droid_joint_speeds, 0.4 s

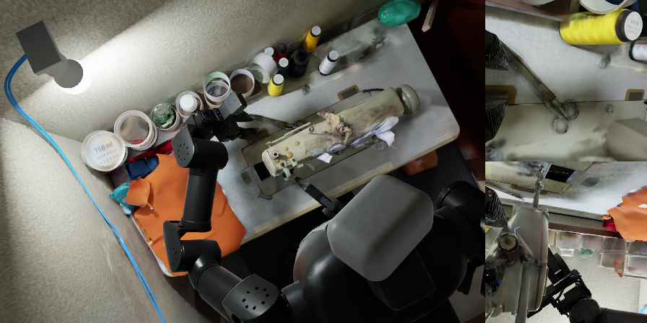R joints 48 -19 38 -114 106 23 -24, 211 -4 125, 91 40 -4, 0 10 99, 35. L joints -32 26 -38 -91 -10 41 -80, 430 38 70, -14 -64 -75, -98 -2 20, 32. Camera 248 165 1269, 8 -4 -100, -44 -90 0

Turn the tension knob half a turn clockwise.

[-0.12, -0.04, 0.08, 0.02, -0.05, 0.06, 0.06, 0.63, 0.00, 0.00, 0.00, 0.00, 0.00, 0.00, 0.00, 0.64]
